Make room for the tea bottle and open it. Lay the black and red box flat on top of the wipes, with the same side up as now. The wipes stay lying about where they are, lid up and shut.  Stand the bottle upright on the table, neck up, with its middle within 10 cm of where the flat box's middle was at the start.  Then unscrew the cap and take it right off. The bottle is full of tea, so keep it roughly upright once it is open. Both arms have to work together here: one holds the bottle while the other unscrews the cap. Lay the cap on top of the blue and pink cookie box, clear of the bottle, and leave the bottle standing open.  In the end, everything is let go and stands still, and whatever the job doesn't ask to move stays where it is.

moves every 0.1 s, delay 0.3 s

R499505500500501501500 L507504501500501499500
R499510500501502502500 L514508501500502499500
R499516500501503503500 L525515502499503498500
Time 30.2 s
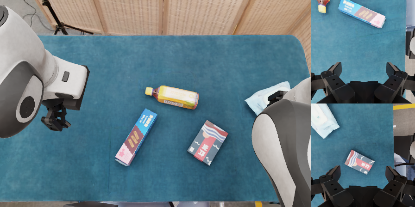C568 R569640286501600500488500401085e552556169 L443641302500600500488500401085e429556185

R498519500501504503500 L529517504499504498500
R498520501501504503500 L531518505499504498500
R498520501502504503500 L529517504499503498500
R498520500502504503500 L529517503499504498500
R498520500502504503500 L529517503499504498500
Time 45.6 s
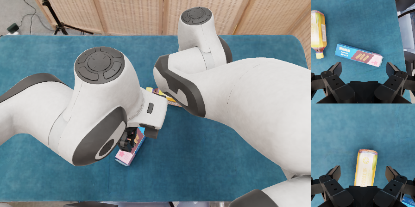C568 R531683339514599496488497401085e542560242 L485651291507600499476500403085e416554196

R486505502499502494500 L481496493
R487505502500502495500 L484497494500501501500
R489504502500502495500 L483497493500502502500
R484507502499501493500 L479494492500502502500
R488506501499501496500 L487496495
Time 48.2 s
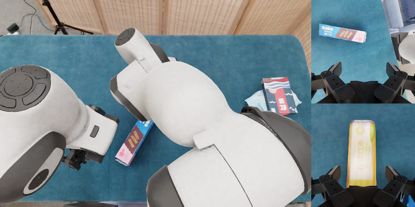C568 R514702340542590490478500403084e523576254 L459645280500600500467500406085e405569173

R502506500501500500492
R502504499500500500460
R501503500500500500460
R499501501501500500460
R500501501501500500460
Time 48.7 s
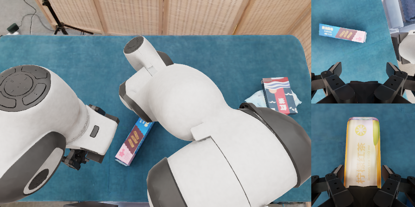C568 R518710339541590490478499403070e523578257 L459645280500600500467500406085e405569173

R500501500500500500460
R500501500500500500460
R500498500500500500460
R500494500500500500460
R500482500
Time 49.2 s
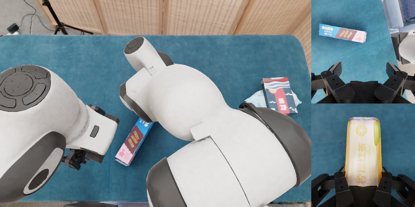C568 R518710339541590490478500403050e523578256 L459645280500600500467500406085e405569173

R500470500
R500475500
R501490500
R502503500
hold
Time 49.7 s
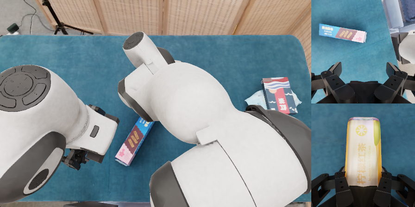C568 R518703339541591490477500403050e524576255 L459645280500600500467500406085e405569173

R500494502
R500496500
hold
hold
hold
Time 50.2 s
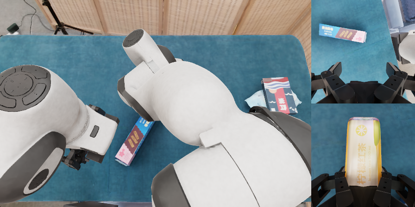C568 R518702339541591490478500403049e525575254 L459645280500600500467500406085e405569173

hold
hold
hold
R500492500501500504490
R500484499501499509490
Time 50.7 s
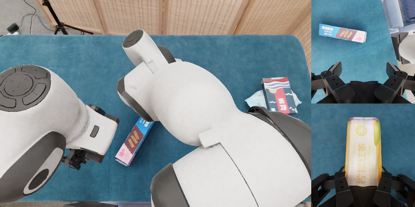C568 R518702339542590490478500403049e525574253 L459645280500600500467500406085e405569173

R502475496502499515490 L509500501500502500500
R504473493502499518490 L517499502
R505476489503498520490 L529499503500503500500
R506479485502498520490 L534498504500504500500
R509483481503498520490 L537498504500505500500
R511486479503498520490 L536498505499504500500
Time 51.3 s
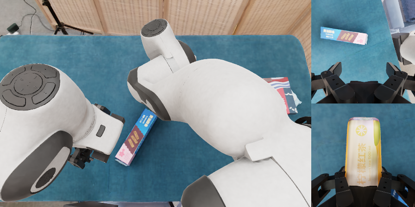C568 R519692338521598494479498402049e535565247 L463645281500600500464500407085e406566176

R512492477503498520490 L536498504499504500500
R513495476503498520490 L535498504500504500500
R513498477503498520490 L536497504500504500500
R513498477504498520490 L535497504500504499500
R513498477504498520490 L535498504499504499500
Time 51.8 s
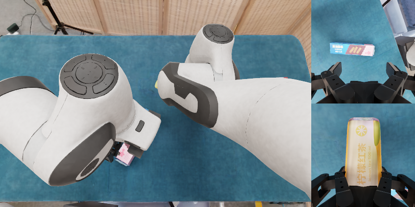C568 R525684328486599498484495401049e549554234 L481645284500600500456500410085e411557189

R513498477503499520490 L535499503500504500500
R514498477503499520490 L536498504500504500500
R515497478503498520490 L536497504500504500500
R514497477503498520490 L535497504499504500471
R514497477503499519490 L535498503500504500471
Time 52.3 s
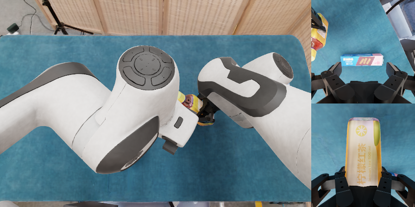C568 R532683315452588501489495401049e556551226 L499644287500600500448500414085e420552201

R515498478504499519490 L536498503500504500474
R515498477503499520490 L536498503500505500483
R515501479503499520490 L535497504499505500492
R515504480503498519490 L535498505500504500500
R510515486502499515490 L534500504500504500500
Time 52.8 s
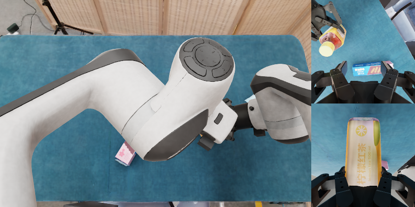C568 R540682302425566502494497400049e562552226 L517643289500600500441500419060e430548212

R508524492501499512490 L535502503500504500500
R503517499501500506490 L521502501
R500503502 L517503502500502501500
R499493504 L517504501500503500500
R499496501 L522505501
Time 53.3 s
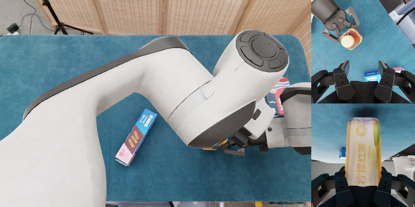C568 R546689293410543502498499400049e567557241 L534644292501600500435500424056e441548222

R500503498 L513504500500501500500
R500502500 L508502501501501500500
L509501499500502500500
R500498502 L511504499
L510504500
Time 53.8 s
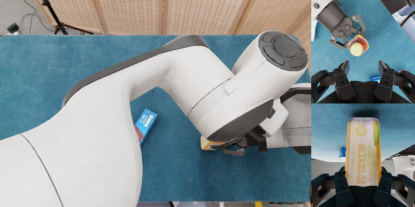C568 R546689294409542502497500400049e567559243 L542647294500600500432500427056e447550228

L508502500501501500500
L507501498
L507503498
L507503499500501500500
L505501500
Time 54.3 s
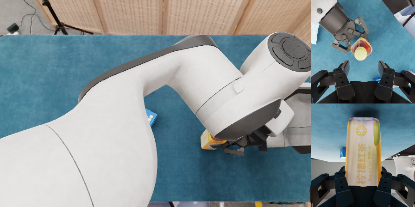C568 R546689294409542503497500400049e567559243 L546648294500600500430500428056e450550230

L503499498
L501498498
L501498498
L501498498
L501498498
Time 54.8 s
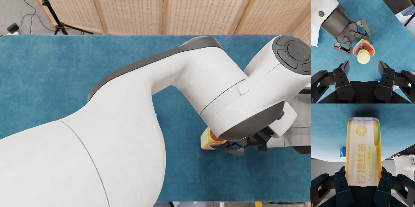C568 R546688294409542503497500400049e567559243 L548650295500600500429500429056e452551232

L500499498
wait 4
R500504500 L500507500
R500507500 L500515500
R500509500 L502525501
R500509501 L503530502
R501505502 L502518502
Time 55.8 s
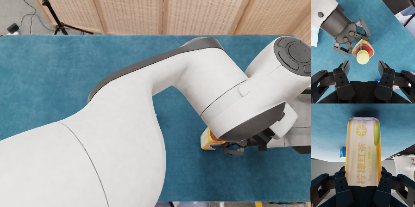C568 R546689294409542503497500400049e567559243 L548651294500600500429500429056e452551232

R501504501 L501515501
R501504501 L501514501
R500505501 L501520501
R500504501 L502513501
R500504501 L501504501500500500489
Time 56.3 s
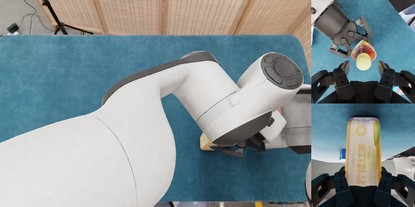C568 R546691294409542503497500400049e567560245 L548661294500600500429500429056e455552235

R500504500 L500502501500500500489
R500503500 L500504501500500500460
R500503500 L501503501500500500460
R500502501 L501502501500500500460
R500502501 L501501501500500500465
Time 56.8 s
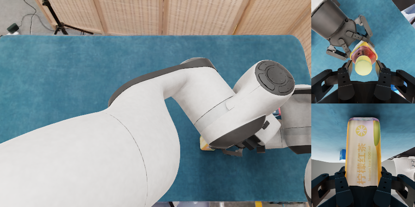C568 R546692294409542503497500400049e567561246 L548666294500600500429500429045e456553236

R500502500 L500501500500500500471
R500502500 L500501500500500500471
R500502500 L500501500499476500471
R500502500 L500500500499453500490
R501502500 L501500500500449500490
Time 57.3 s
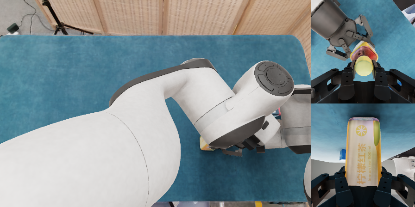C568 R546692294409542503497500400049e567561246 L548666294500600500429500429029e456553236

R501502500 L501500500501470500490
R501502500 L502500500501468500490
R501502500 L501499501500452500490
R501502500 L501499501500449500490
R501502500 L501499501500469500490
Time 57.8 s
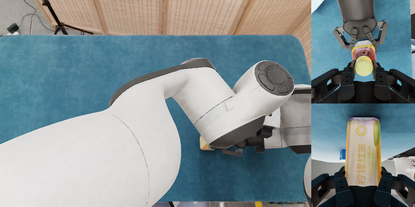C568 R546692294409542503497500400050e567561246 L548666294500600500490500400029e457553236

R501502500 L501499502501468500490
R500502499 L501499502500452500490
R500502499 L500500501501448500490
R500502499 L500502501500469500490
R500502499 L499504502500467500490
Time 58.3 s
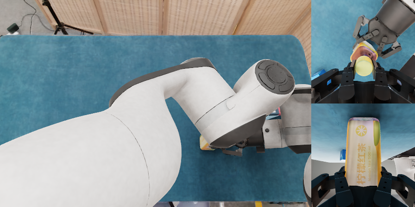C568 R546692294409542503497499400050e567561246 L548666294500600499564499423029e457553236

R500502499 L499501502500467500490
R500502499 L499499502501477501490
R500502499 L499496502500488500490
R500502499 L499493502500494500490
R500502499 L499491502500495500490
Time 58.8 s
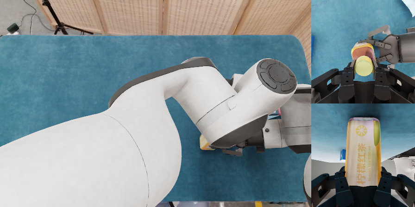C568 R546692294409542503497500400049e567561246 L549665294500600500598500479029e456553236

R500502499 L499492502501497500490
R500502499 L499496502
R500502499 L499499502
R500502499 L499499502
R500502499 L499499502
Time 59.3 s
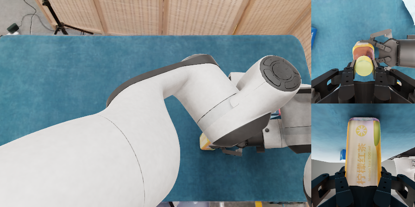C568 R546692294409542503497500400049e567561246 L549662294500600500599500489029e456553235

R500502498 L499499502
R501502498
R501502498
R501502498
R501502498
R501502498 L498487501
R501502498 L497474501
R501502498 L483473502
R501502498 L471484501
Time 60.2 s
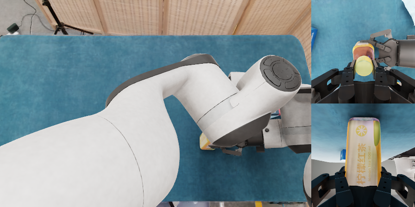C568 R546692295409542503497500400049e567561246 L548662294500600500599500490029e455552234

R501502498500500499536 L465500500
R501502498500500499536 L467504500
R501502498500500499536 L469508499
R499499498500500500528 L469512499
R499498499500500500519 L470516500
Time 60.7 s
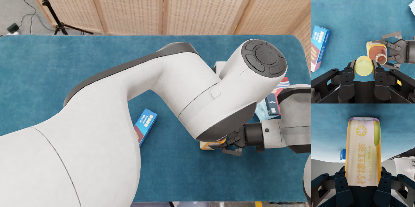C568 R546692295409542503497500400053e567561246 L536654296500600501599501490029e446549228

R500498500500500500511 L472518500
L473520500
L474521500
R506497499 L474520500
R512494499 L474520501
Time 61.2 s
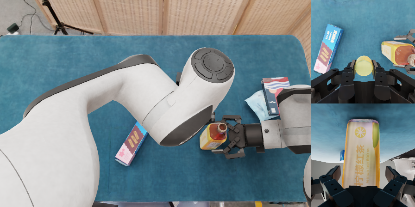C568 R546692294410543503497500400085e567561246 L520661297500600501599500490029e440548224

R521489499 L473520501
R526487499 L472520501
R527487499 L473520501
R526488498 L474519501
R525488498 L473520502
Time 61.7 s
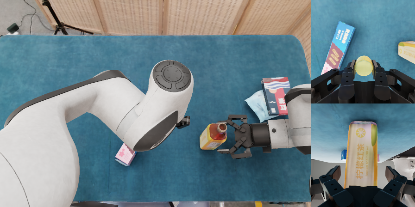C568 R551690294410543503497500400085e569560245 L505672298500600500599500490029e437548223

R526487498 L473520502
R516492499 L473521502
R505498500 L474522502
R497502500 L486514501
R499502500 L491514501
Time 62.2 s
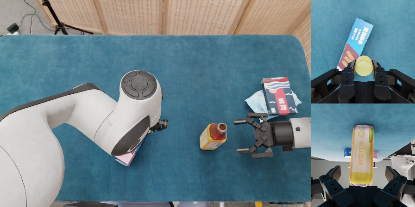C568 R565683294410543504496500400085e572559242 L490682299500600500599500490029e436548224

L493516501
L489521501
L494512501
L500507501
L501508500
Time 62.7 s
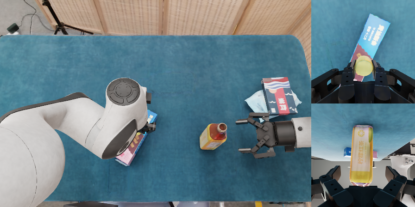C568 R565683293410543503497500400085e572559242 L482691299500600500599500490029e437548228

L500512500
L500511500
L501508500
L501507500
L500508500
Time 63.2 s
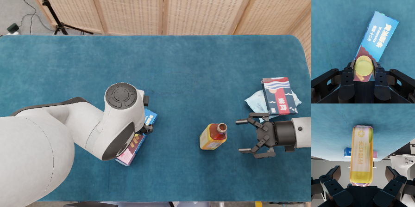C568 R565683293410543503497500400085e573559242 L480697300500600500599500489029e441549233

L500508500
L501505500
L501502499
hold
hold
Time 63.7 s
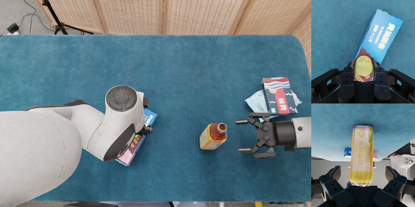C568 R565684293410543503497500400085e573559242 L480700300500600501599500489029e443550236

hold
L501500499499500500540
L501500500499500500540
L501500500499500500540
L500500500500500500540
L500500500500500500540
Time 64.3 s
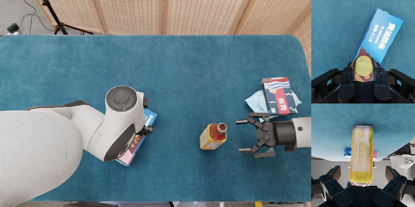C568 R565684293410543503497500400085e573559242 L480700300500600500599500489033e443550236

L500500500500500500531
L500490501500500500523
L500481502500500500515
L501468503500500500506
L502464504
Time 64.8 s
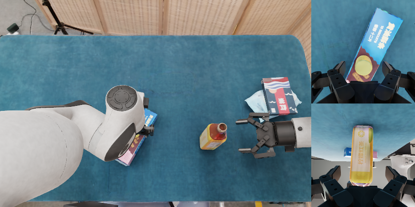C568 R565684293410543503497500400085e573559242 L480700300500600500599500489075e442550235

L504463506
L504464507
L502479504
L500494500
L499504498
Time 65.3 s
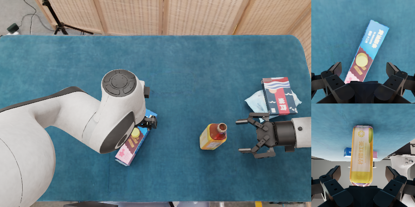C568 R565684293410543503497500400085e573559242 L482684302501600500599499489085e435548224

hold
hold
hold
hold
hold
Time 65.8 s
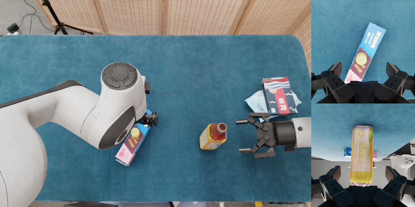C568 R565684293410543503497500400085e573559242 L482680303500600500599500489085e433548222

hold
hold
hold
hold
hold
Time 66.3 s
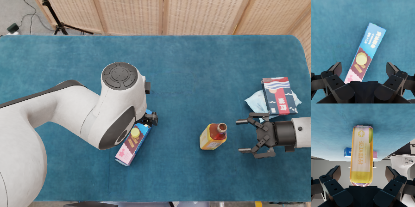C568 R565684293410543503497500400085e573559242 L482680303500600500599500489085e433548222

hold
hold
hold
hold
hold
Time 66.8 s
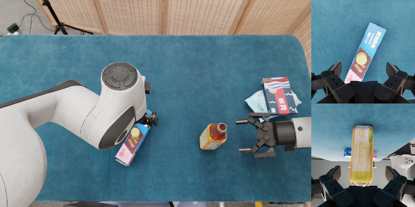C568 R565684293410543503497500400085e573559242 L482680303500600500599500489085e433548222

done
